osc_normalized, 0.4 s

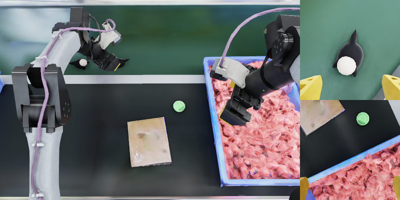R 305 -197 196, 16 37 -92, 91 -41 -1, 93. L 582 152 32, 36 -42 -83, -75 -66 1, 66. Camera -2 -2 702, 52 0 -86, 0 -100 0

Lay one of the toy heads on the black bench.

[0.000, 0.000, 0.000, 0.003, -0.002, 0.000, -0.99, 0.001, -0.001, -0.019, 0.002, 0.010, 0.000, -0.43]
